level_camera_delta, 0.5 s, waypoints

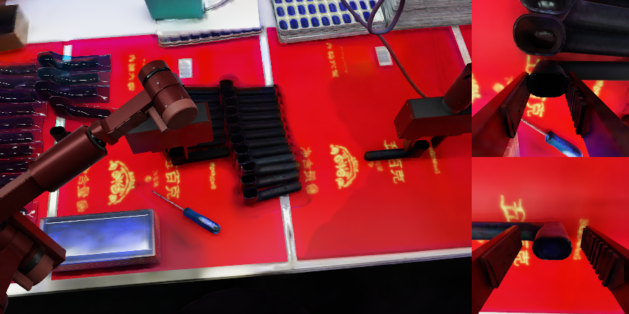R 407 901 448, 0 100 0, 100 0 10, 56. L -129 900 421, 0 100 0, 98 0 19, 31. Camera 949, 0 91 42, 100 0 0

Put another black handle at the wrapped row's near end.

R495464498500495500501 L499477498500500500488
